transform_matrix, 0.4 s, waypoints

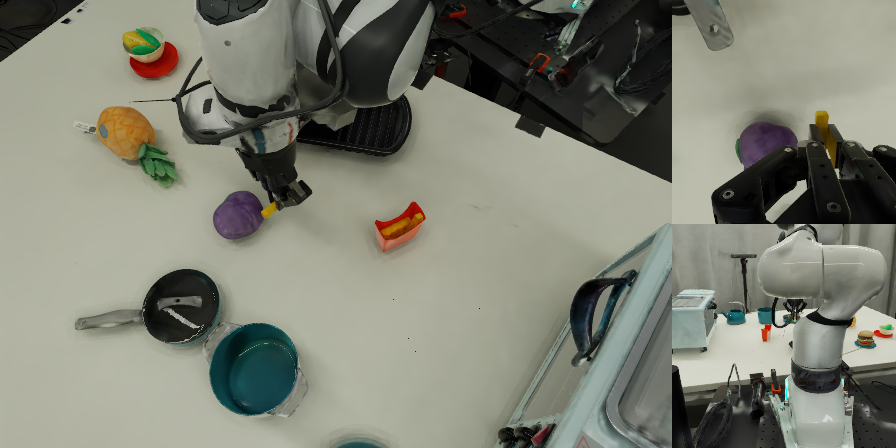R 729 25 85, 2 -1 -100, -5 100 -1, 10. Camera 890 335 665, -30 -34 -89, -74 68 -1
matrix: -0.999 -0.051 0.017 0.729 -0.051 0.999 -0.008 0.025 -0.017 -0.009 -1.000 0.085; gripper: 0.010

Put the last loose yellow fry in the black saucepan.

matrix: -0.970 0.245 -0.007 0.648 0.245 0.970 -0.003 -0.018 0.006 -0.005 -1.000 0.123; gripper: 0.000
